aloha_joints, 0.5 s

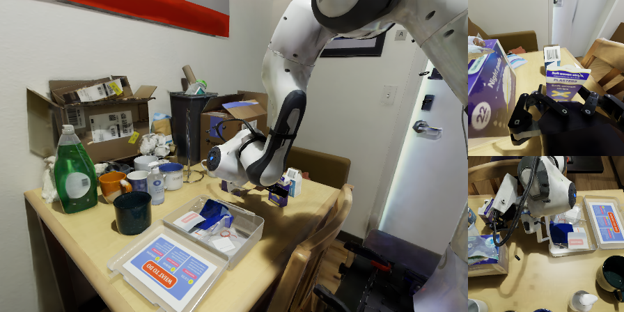R joints 2 41 -6 -115 -68 118 -27, 502 -226 56, -16 -84 -51, -98 20 -2, 90. Camera 127 490 451, 61 -73 -32, -76 -65 5
[0.035, 0.717, -0.106, -2.015, -1.179, 2.059, -0.464, 1.00]

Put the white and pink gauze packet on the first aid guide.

[0.056, 0.691, -0.088, -2.022, -1.150, 2.021, -0.473, 1.00]
